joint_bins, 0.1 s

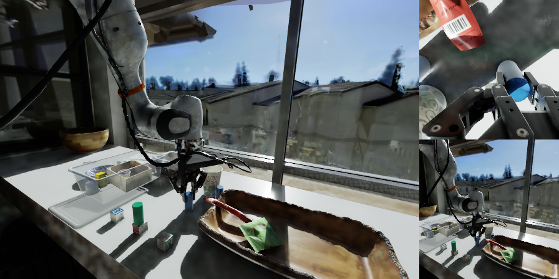R joints 5 28 -11 -124 10 152 -73, 559 -60 46, 0 0 -100, -87 50 0, 30. Camera 89 -414 389, 84 49 -22, 51 -86 2

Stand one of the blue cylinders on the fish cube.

129 124 127 127 127 125 129 0
